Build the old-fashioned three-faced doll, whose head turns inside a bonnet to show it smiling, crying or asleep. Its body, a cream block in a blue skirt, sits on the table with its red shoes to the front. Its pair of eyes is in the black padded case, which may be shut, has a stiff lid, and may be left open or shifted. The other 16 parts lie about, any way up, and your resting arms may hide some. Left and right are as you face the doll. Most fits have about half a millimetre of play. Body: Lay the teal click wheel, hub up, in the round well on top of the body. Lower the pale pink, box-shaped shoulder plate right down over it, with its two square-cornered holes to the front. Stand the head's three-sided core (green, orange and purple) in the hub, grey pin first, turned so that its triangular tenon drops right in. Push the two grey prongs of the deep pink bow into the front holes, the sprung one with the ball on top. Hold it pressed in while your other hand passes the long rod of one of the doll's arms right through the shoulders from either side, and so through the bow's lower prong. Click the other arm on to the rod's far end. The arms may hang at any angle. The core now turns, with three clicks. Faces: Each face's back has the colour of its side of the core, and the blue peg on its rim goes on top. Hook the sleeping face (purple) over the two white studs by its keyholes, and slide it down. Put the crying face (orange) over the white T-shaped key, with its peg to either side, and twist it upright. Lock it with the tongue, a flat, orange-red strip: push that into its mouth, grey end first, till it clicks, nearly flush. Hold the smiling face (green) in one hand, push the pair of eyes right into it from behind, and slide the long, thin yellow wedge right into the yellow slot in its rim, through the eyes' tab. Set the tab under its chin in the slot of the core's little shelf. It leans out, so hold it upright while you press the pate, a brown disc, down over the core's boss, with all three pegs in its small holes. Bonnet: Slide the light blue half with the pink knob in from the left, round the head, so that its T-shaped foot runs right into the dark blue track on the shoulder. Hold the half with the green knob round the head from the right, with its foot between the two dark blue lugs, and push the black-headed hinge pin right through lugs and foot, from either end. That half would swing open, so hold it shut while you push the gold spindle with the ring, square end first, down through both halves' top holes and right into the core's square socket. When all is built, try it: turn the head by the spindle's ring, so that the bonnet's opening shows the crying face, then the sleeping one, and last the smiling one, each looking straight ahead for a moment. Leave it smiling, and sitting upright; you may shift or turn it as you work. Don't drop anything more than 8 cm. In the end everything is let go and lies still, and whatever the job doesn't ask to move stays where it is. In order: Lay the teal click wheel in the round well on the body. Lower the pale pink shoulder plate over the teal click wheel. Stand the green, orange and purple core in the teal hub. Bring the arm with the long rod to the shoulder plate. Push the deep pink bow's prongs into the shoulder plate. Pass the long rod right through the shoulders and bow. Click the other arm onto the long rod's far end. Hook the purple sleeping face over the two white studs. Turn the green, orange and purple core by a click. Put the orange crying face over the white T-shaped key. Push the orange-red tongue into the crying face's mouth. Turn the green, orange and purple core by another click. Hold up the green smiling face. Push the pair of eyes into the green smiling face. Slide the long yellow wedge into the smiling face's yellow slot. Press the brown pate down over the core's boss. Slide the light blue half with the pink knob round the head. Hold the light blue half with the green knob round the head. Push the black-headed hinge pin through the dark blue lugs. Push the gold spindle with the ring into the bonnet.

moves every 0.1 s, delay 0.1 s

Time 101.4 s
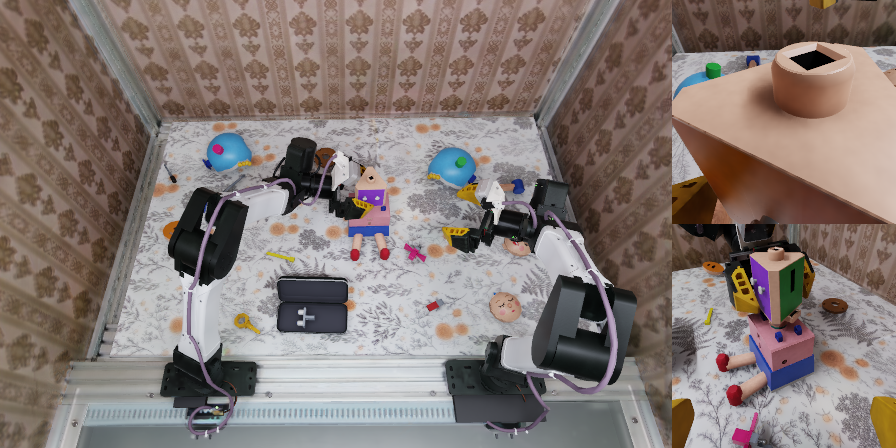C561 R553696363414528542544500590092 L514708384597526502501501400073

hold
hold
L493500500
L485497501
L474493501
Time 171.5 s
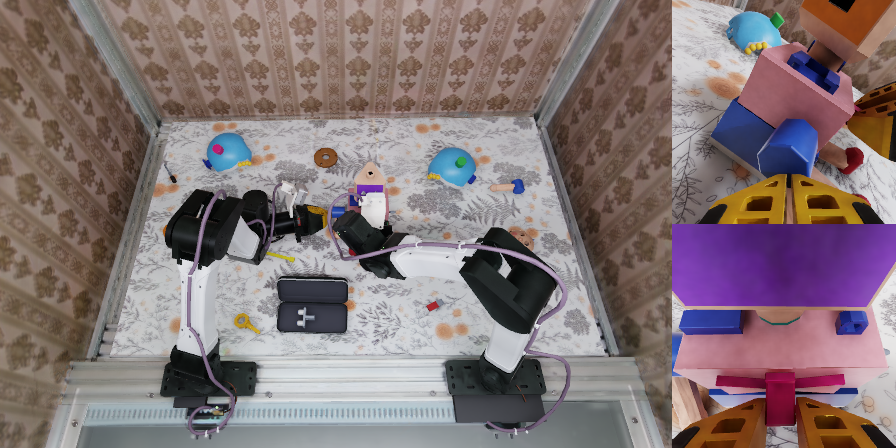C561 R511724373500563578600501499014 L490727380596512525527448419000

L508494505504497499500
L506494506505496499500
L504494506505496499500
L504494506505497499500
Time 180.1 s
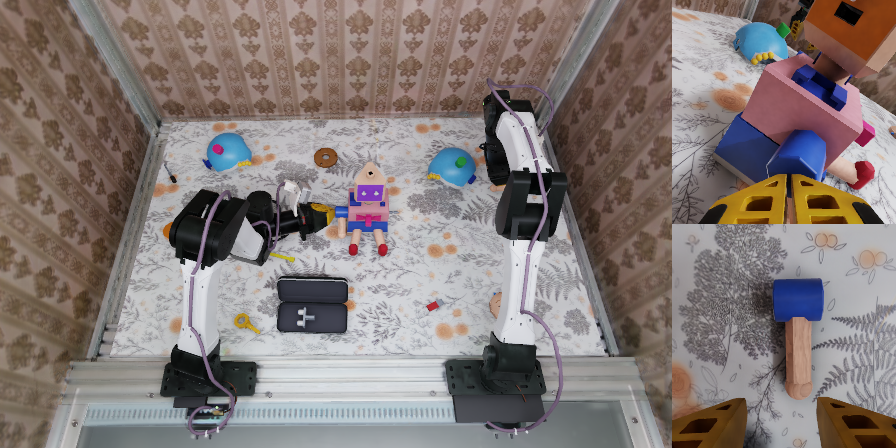C561 R599728410532595505501505400035 L491726382595510530531451419000

R499499491496500500500
R500499494
R500499497
hold
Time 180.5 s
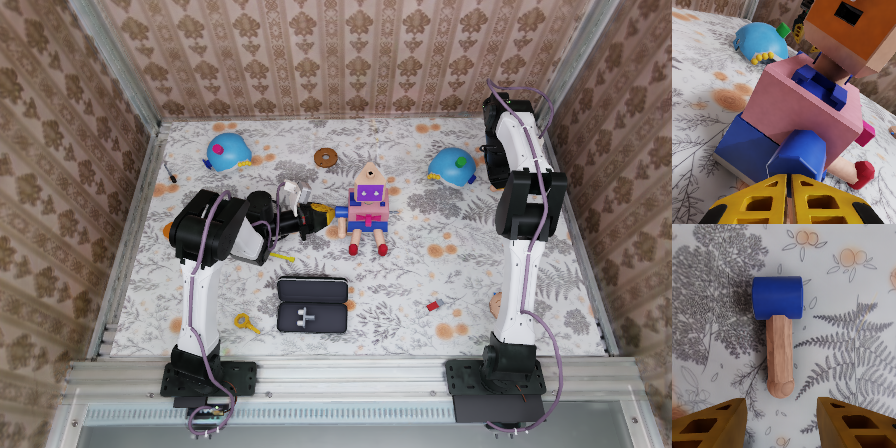C561 R598729407531595500501500400035 L491726382595510530531451419000

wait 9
R502502501
R503506502
R504509502
R505511504
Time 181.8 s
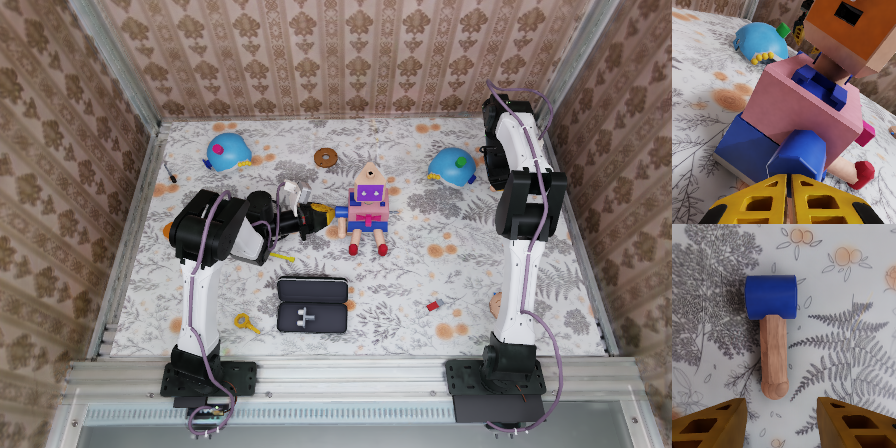C561 R598730406531595499501498400035 L491726382595510530531451419000

R507512506
R508512508504499499500
R508512508504499499500
R508512508504499499500
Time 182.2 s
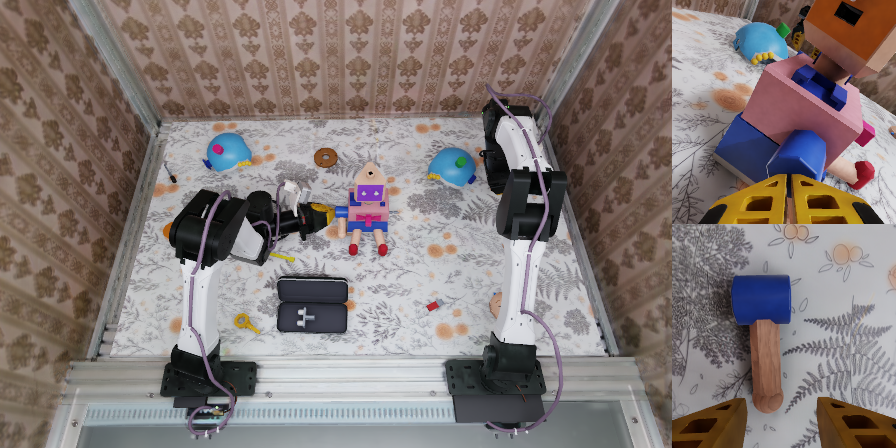C561 R599734405531595497500497400035 L491726382595510530531451419000

R508508511505499499500
R508508511505498499500
R507505510504498499500
R506506509503498499500
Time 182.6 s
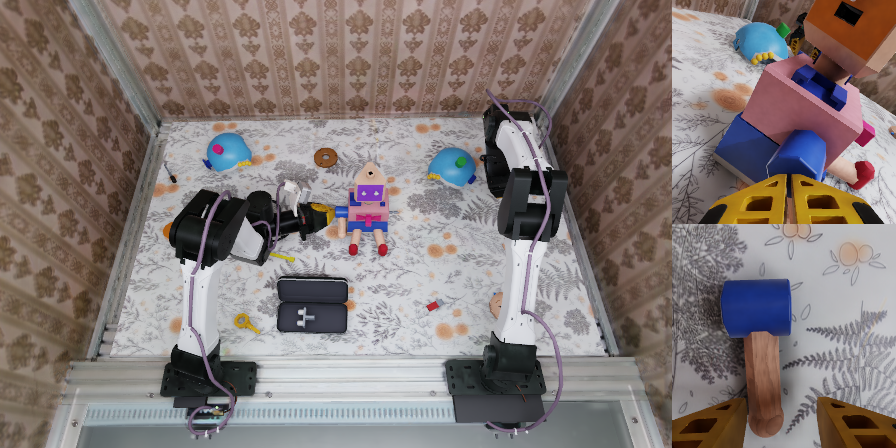C561 R601737405531595498499498400035 L491726382595510530531451419000

R506506509503498499500
R506507509503498499500
R507510507502498499500
R507512506
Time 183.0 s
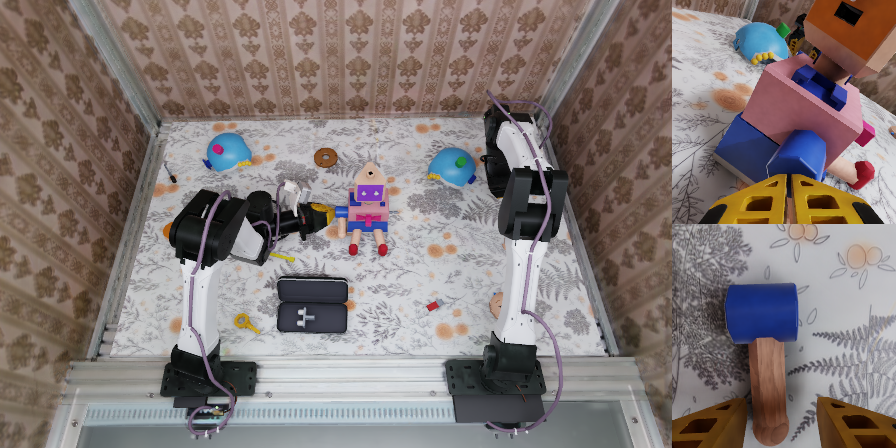C561 R601738406531595499499499400035 L491726382595510530531451419000

R507512506
R506511506
R504510506
R504509505
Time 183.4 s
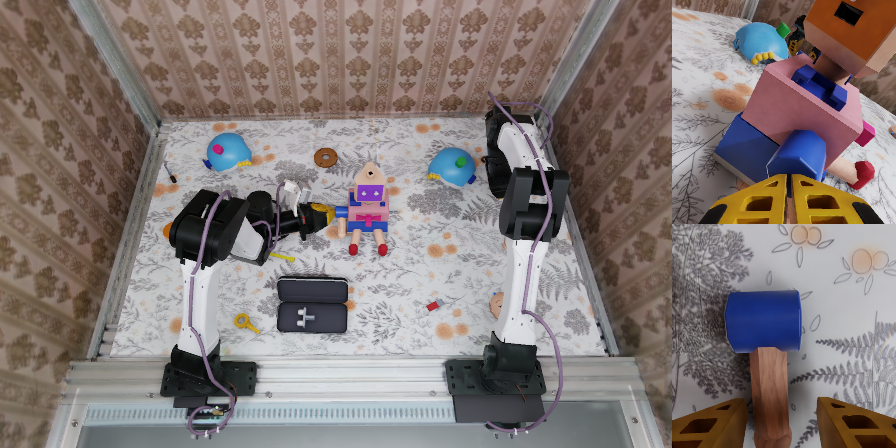C561 R602739406531595500499500400035 L491726382595510530531451419000

R504509505
R504509505
R503509505
R503508504
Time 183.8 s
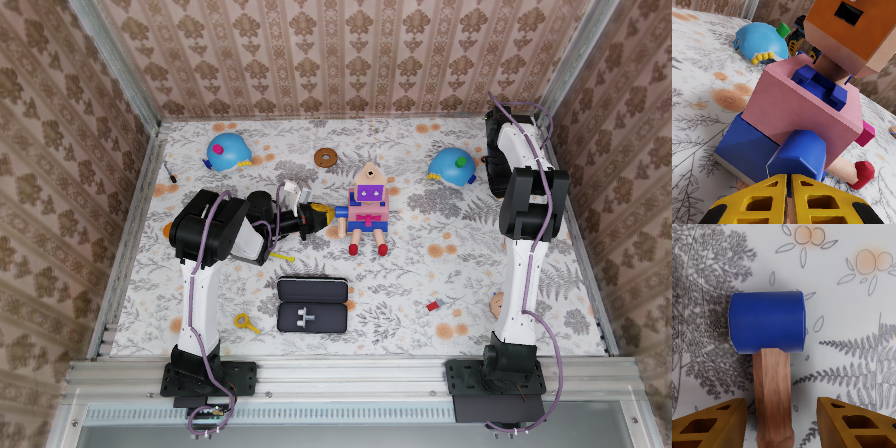C561 R602739407532595501500501400035 L491726382595510530531451419000

R503507502
R502504501
hold
hold
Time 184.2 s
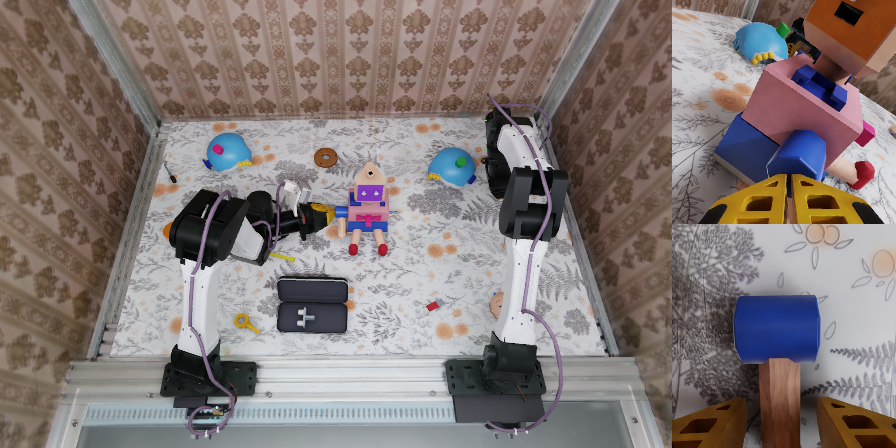C561 R603741408532595501501501400035 L491726382595510530531451419000

hold
hold
R500500499500500500465
R500500499500500500465
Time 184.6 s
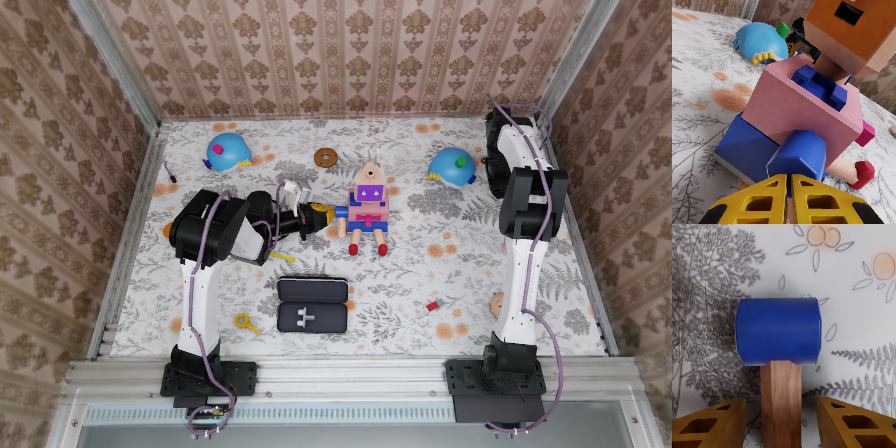C561 R603741408532595501501501400026 L491726382595510530531451419000

R499499500500500500484
R499499500500500501484
R499499500500500501484
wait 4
R499484499
R498469498
R488460494501493500490
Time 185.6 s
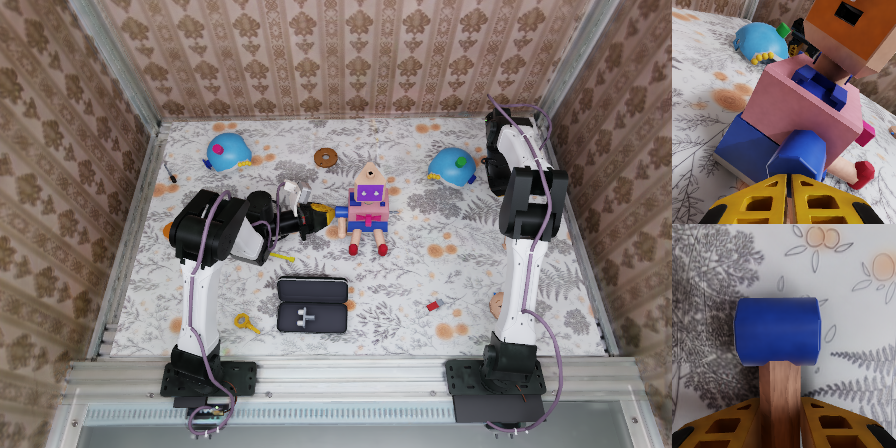C561 R603741408532595501501501400017 L491726382595510530531451419000

R478455491503486499490
R469456485505479498490
R463451490510475498490
R460453499515473497490
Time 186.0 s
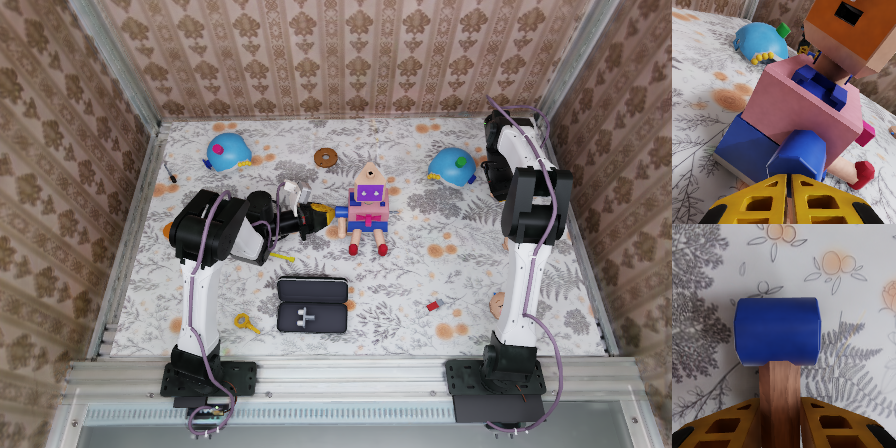C561 R600736400532595498512494401017 L491726382595510530531451419000

R461459504516472496490
R463469503516472496490
R464474503515473496490
R464476503516473495490
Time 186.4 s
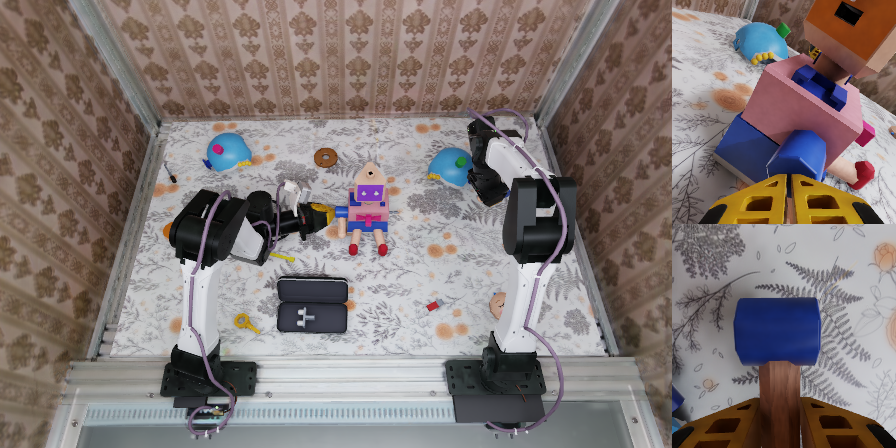C561 R588731394532594511538499407017 L491726382595510530531451419000

R464476505517473495490
R463477505518473495490
R464478506518473495490
R464479506519473495490
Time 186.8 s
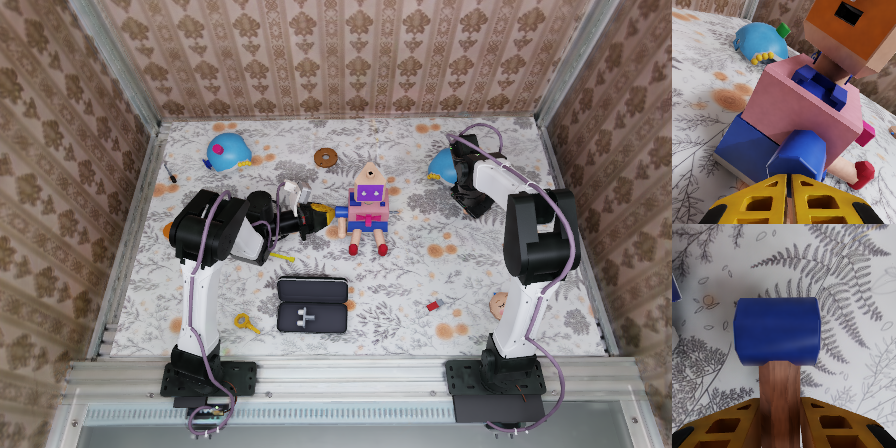C561 R578732387529593523561501421017 L491726382595510530531451419000

R463479506519474495490
R462479505520474495490
R461478506520474496490
R460478506521474496490
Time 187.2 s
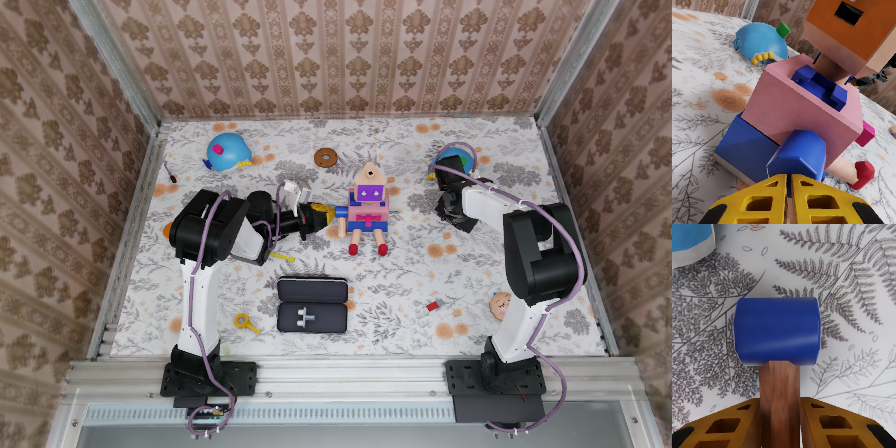C561 R567735381525590536580502440017 L491726382595510530531451419000

R460477506521475496490
R459478506521475496490
R458477505522475497490
R457477505522476497490
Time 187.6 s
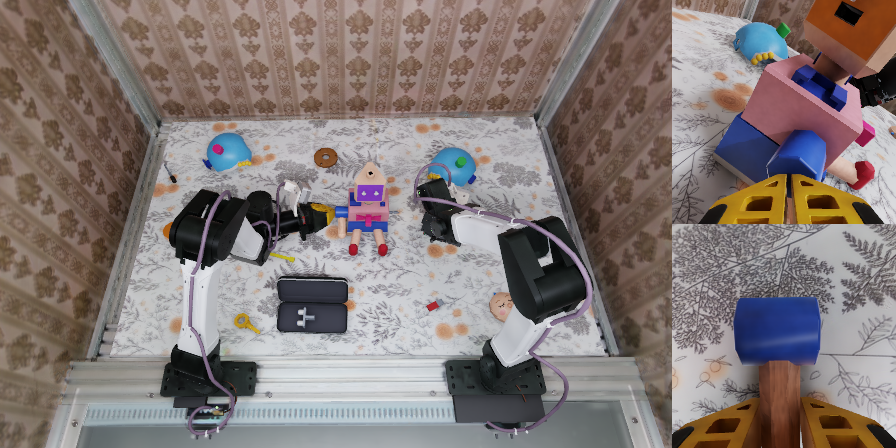C561 R557738376518586547593501463017 L491726382595510530531451419000

R458476505522477498490
R466473511520483500490
R470472512520486501490
R472474511518488502490
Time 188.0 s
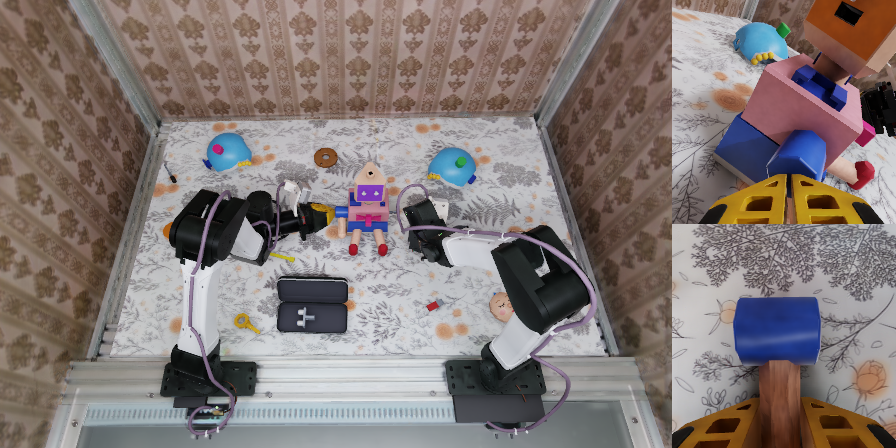C561 R548739372510582557599498485017 L491726382595510530531451419000

R472475508517488502490
R473476507516489503490
R477477507514492503490
R479477508512494504490
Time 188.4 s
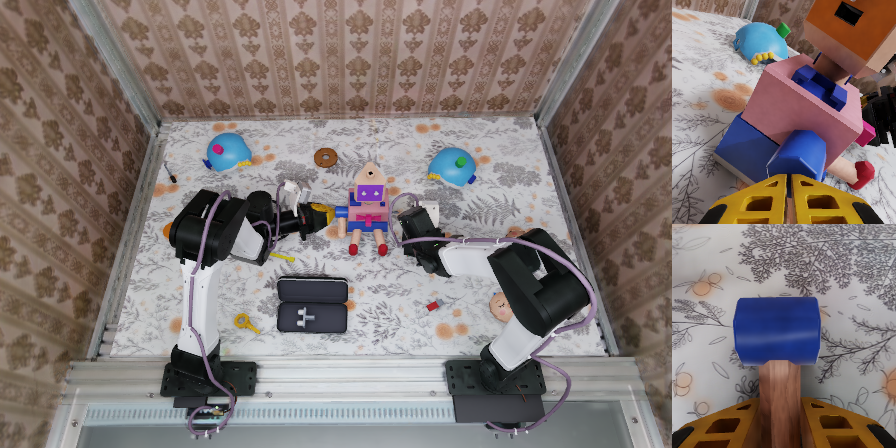C561 R544739371506577564600496495017 L491726382595510530531451419000

R479478509510496505490
R479478510510498505490
R479478511510499506490
R478478512510500506490
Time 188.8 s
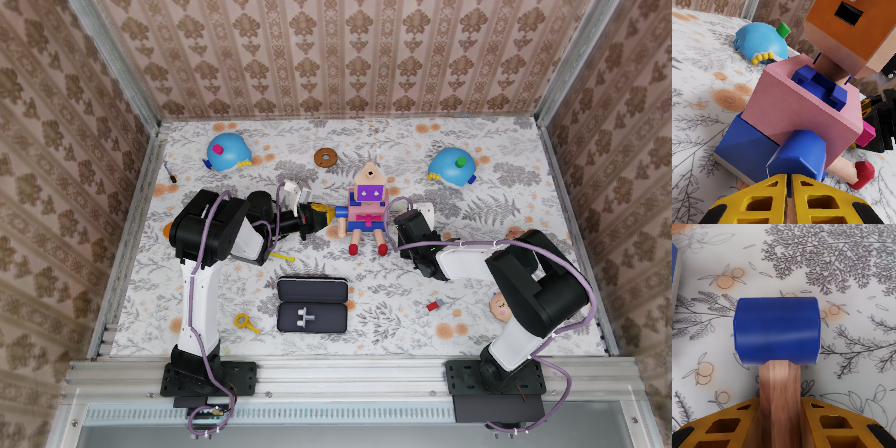C561 R541739370504576565600495499017 L491726382595510530531451419000

R481478513509500506490
R483478514509501506490
R485478515509501506490
R486479514509501506490
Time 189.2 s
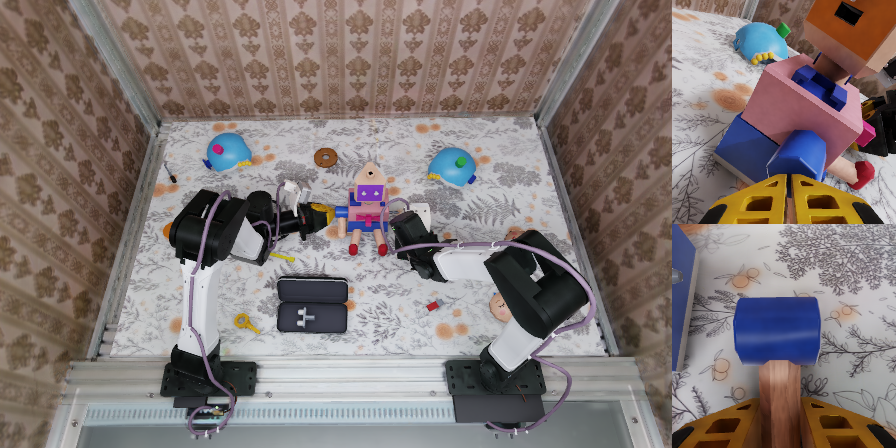C561 R539738370503576565600495501017 L491726382595510530531451419000

R487480513508501506490
R487480513508501506490
R488482512508501505490
R491485510507501505490
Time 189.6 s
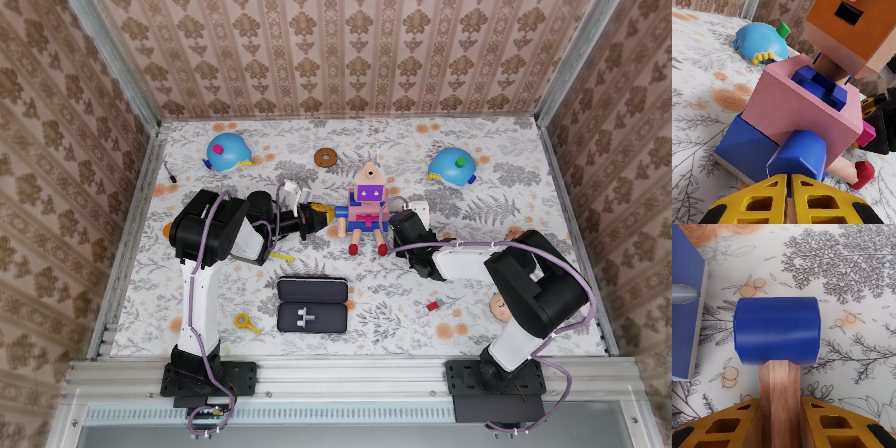C561 R537736371502574567600497500017 L491726382595510530531451419000

R495489506505501503490
R498493504503501502490
R499494502
R499495501
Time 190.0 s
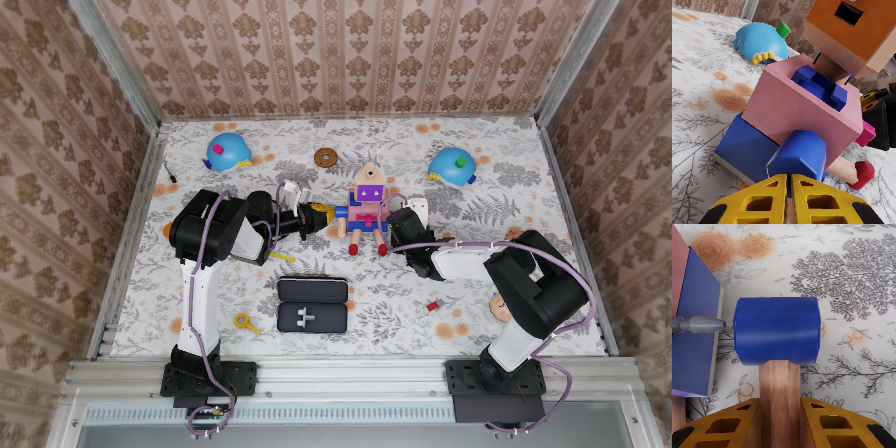C561 R536734373501571570600500499017 L491726382595510530531451419000

R499496501
R499497500
R499497500
R499498500
hold
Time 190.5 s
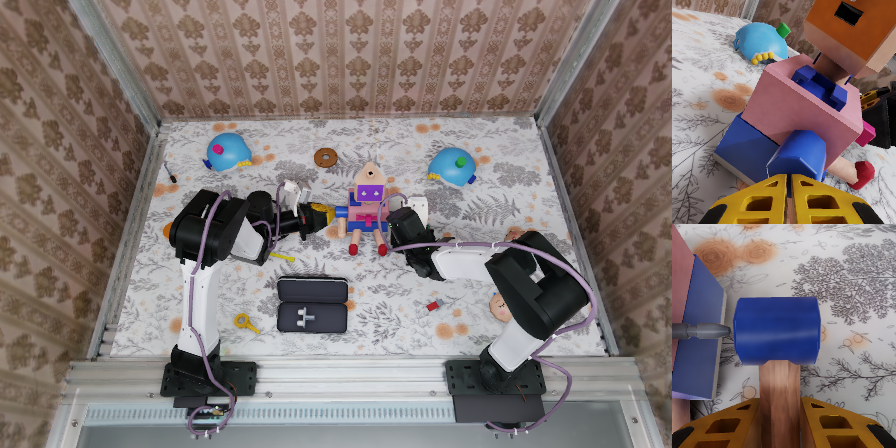C561 R536734373501571571600500499017 L491726382595510530531451419000

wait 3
R498501499499499501490
R496502499
R496502499
R497502499
R498502499
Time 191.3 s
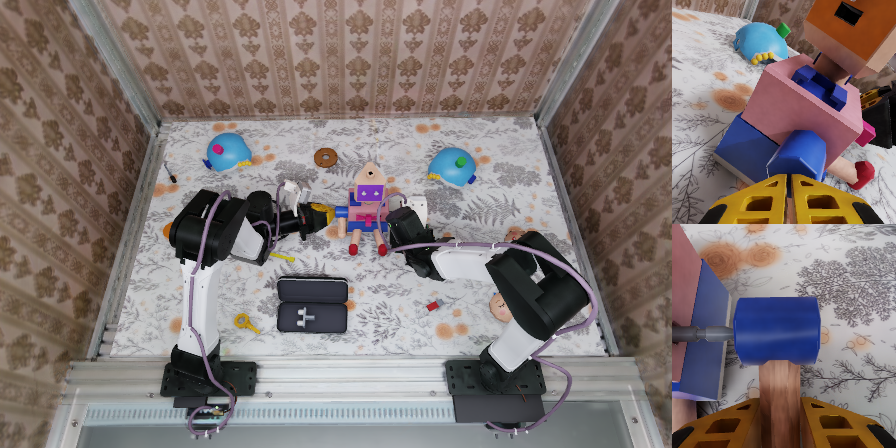C561 R535733373500570571600501499017 L491726382595510530531451419000

R499503499
R499503499
R499503499
R499503499
R499503499
R499503499
R500504498
R500503498
R500503498
R500503499
R501503499
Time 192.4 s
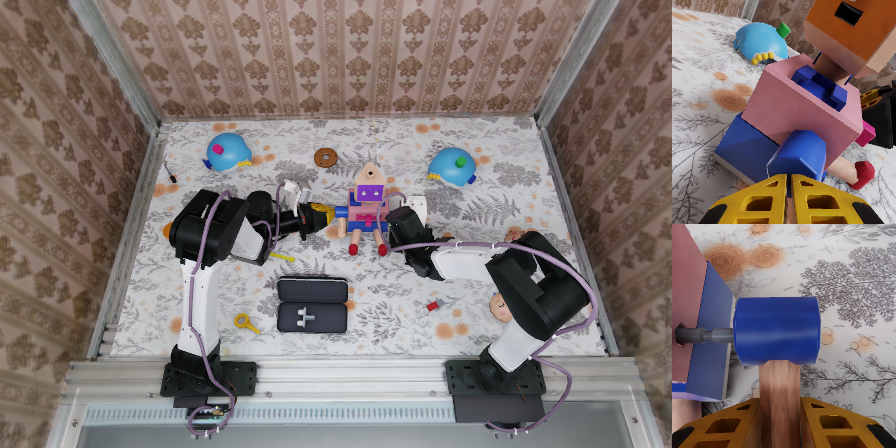C561 R534733373499570571600502500017 L491726382595510530531451419000

R501503499
R501503499
R501503499
R500503499
R501503499
R501503499
R500503499
R500503499
R501503499
R500502499
hold
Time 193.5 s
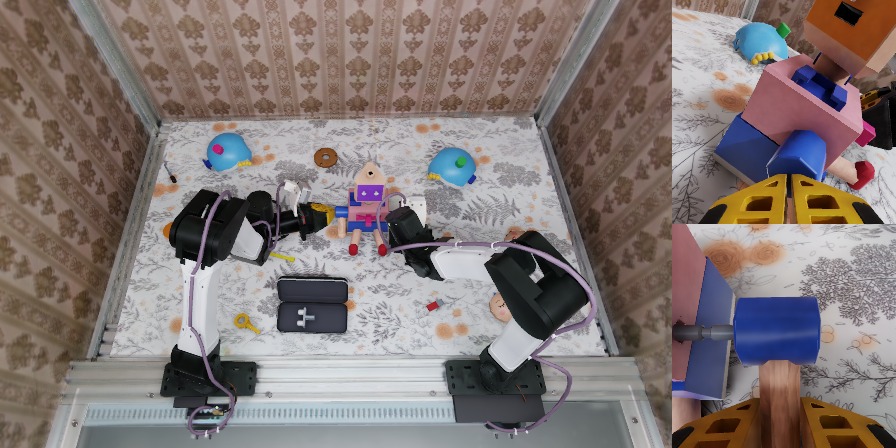C561 R534733373499571571600502500017 L491726382595510530531451419000

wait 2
R499501499
R498501499
R498501500
R499499501
R499498502500501500490
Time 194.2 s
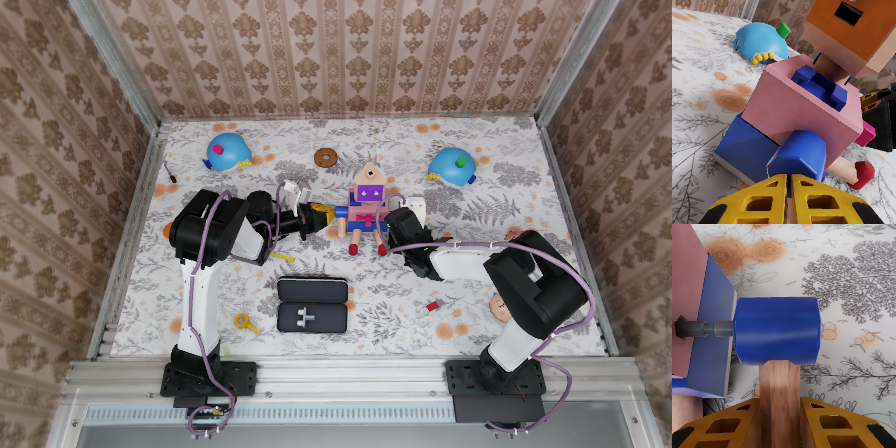C561 R534734373499571570600502500017 L491726382595510530531451419000

R499500502
R498501501
R499501499
R499500498
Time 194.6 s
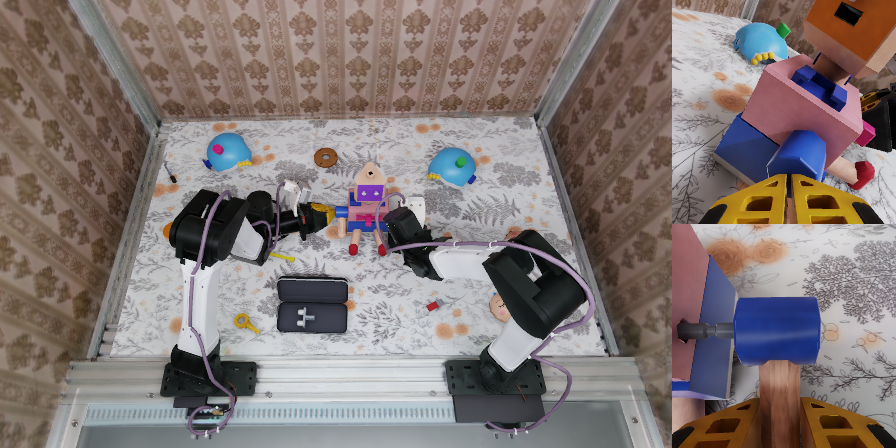C561 R534734373499571570600503499017 L491726382595510530531451419000

R499499499
R500498500
R499499500
R498500500
R497500500
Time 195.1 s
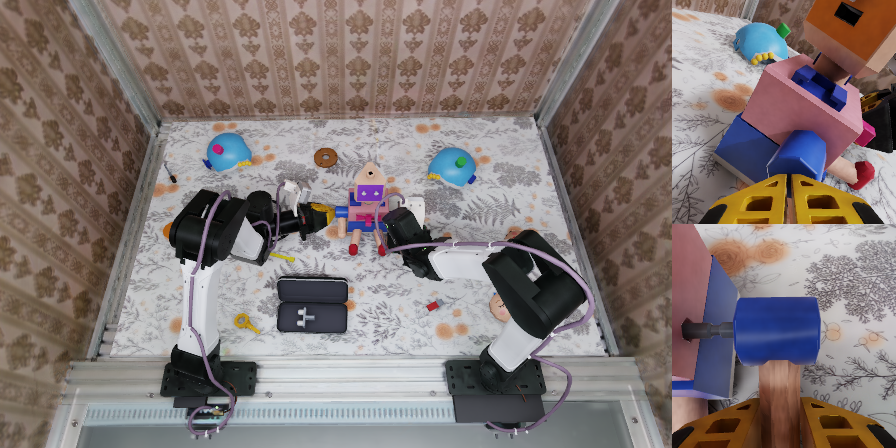C561 R533734373499571571600503499017 L491726382595510530531451419000

R496501500
R497501500
hold
hold
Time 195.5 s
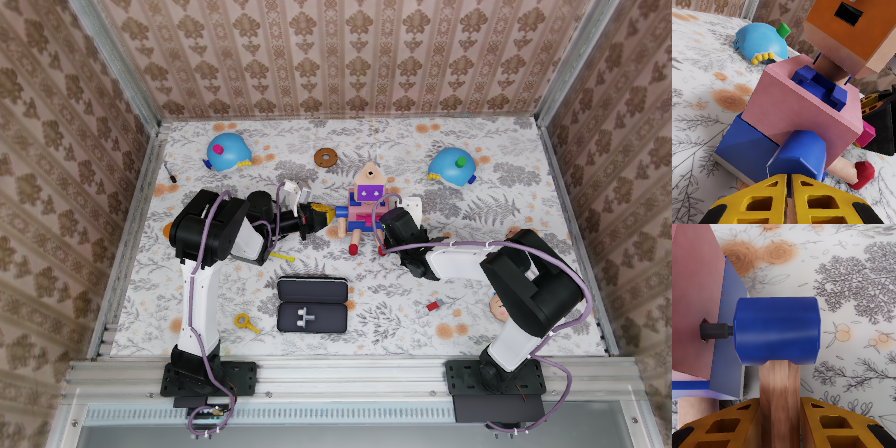C561 R531733373498571571600504499017 L491726382595510530531451419000

R502501499
R502501499
R502501499
R502501499
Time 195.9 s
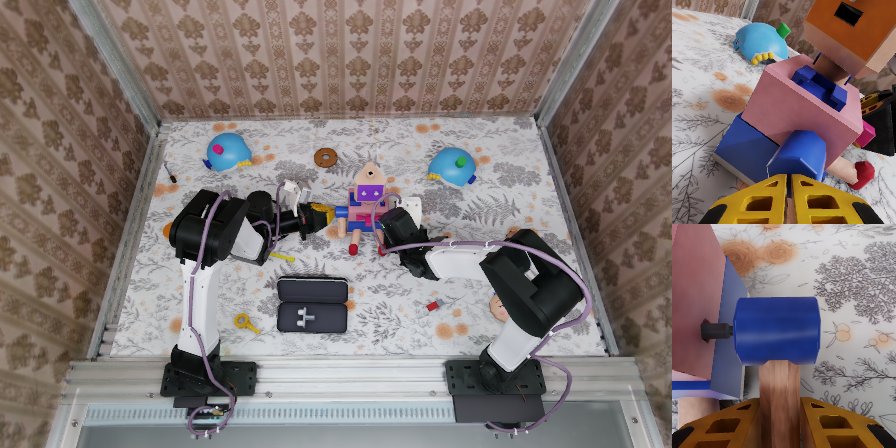C561 R531733373498571571600503499017 L491726382595510530531451419000

R502501499
R502501500
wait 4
R501500499499500499490
R501500499498500499490
R499500499
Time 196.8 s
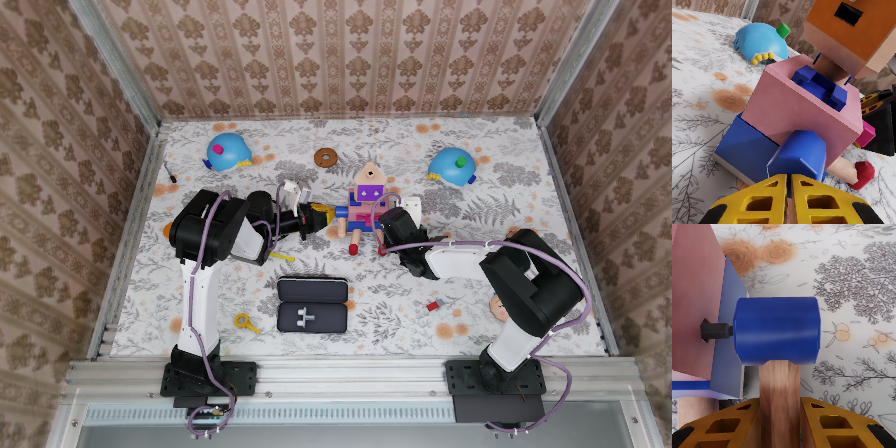C561 R531733373499571571600503499017 L491726382595510530531451419000

R497500499
R496500499
R495500499
R495500499
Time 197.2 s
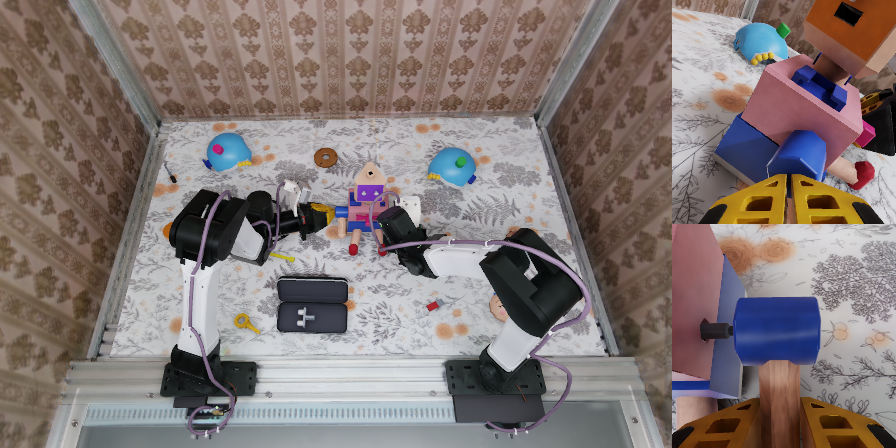C561 R531733373501572570600501498017 L491726382595510530531451419000

R495500499
R495500499
R495500499
R495500499
R496500499
R496500499
R496500499
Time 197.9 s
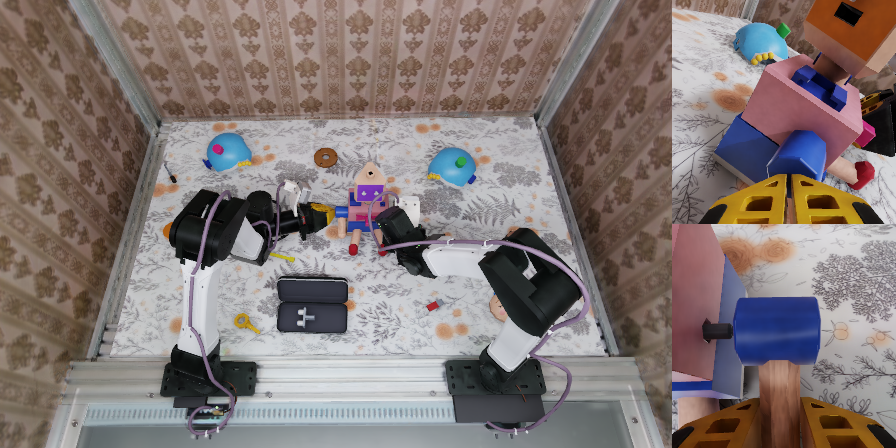C561 R531733373501572570600501498017 L491726382595510530531451419000

R496500499
R497500499
R497500499
R497500499
R497500499
R498500500
R499500500500499500514
R499500500500499500512
R499500500500499500511
R503499502
R505499503
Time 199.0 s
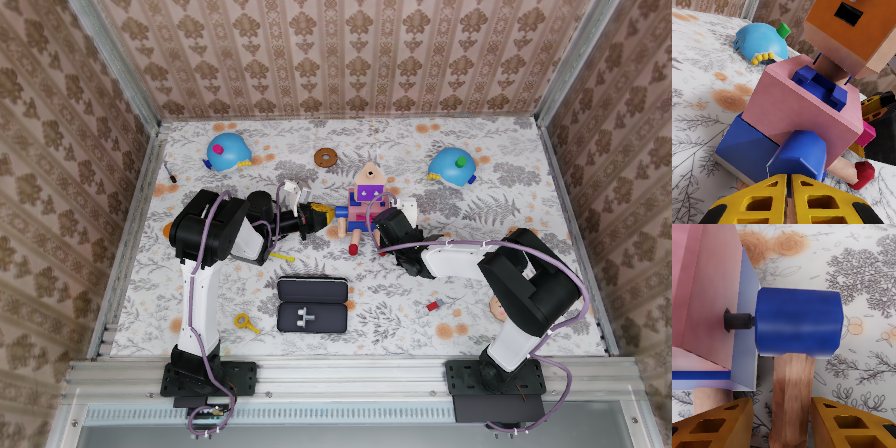C561 R529734372498573569600502500029 L491726382595510530531451419000

R505499503
R505499503
R504499503
R503494497
R502489492
R503481484
R504472478
R505467476500501504500
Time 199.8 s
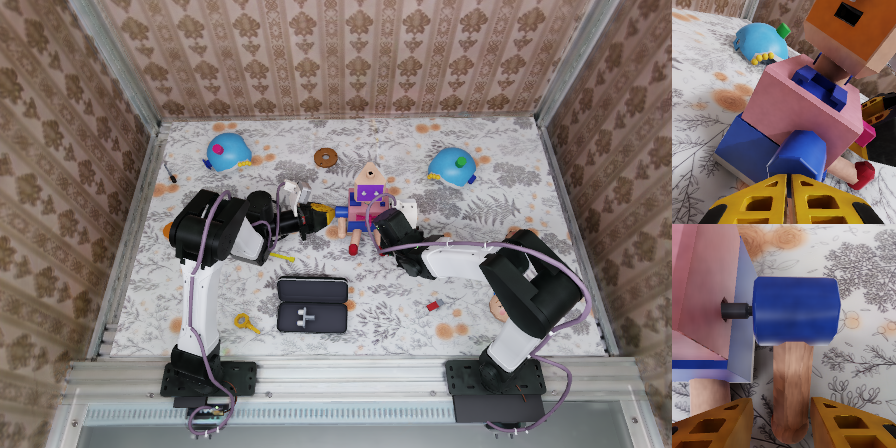C561 R529733370498573568600501501029 L491726382595510530531451419000

R510471477498501507500
R514486484494497511500
R513499488490493515500
R512506492490489519500
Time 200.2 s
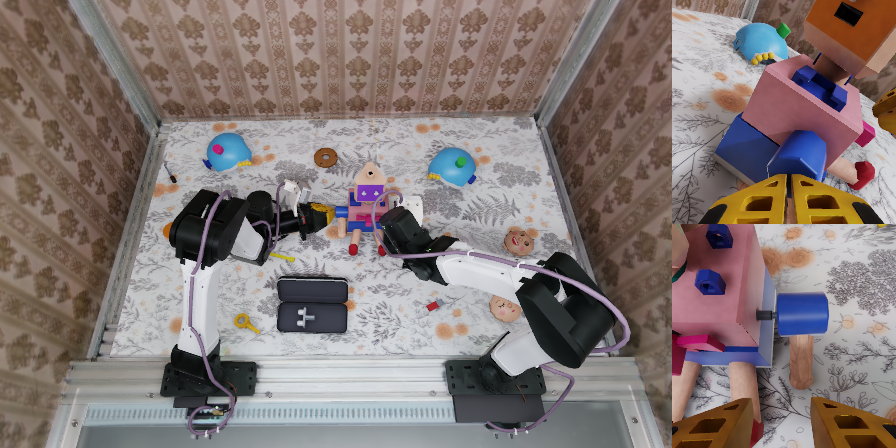C561 R529723366491573568600509504029 L491726382595510530531451419000

R506505493492485521500
R498500494496481524500
R491493499502480526500
R489488502507479527500
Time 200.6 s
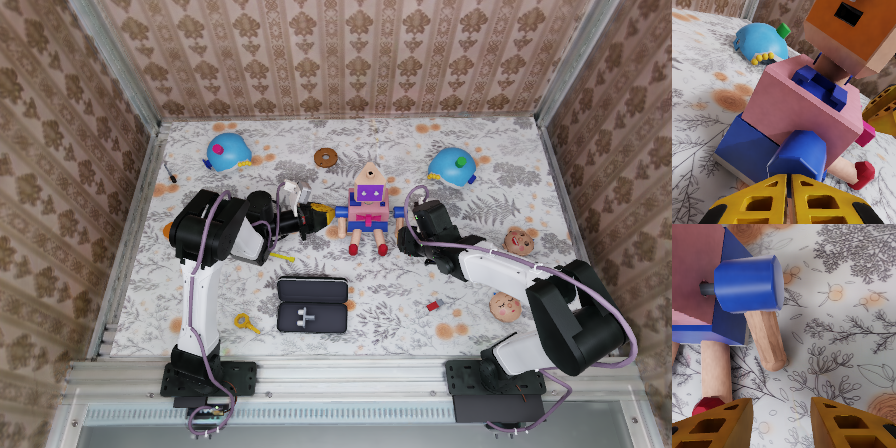C561 R536729365474578557596526508029 L491726382595510530531451419000

R488486503511478527500
R489484504515477525500
R489485505517476524500
R490488505519476522500
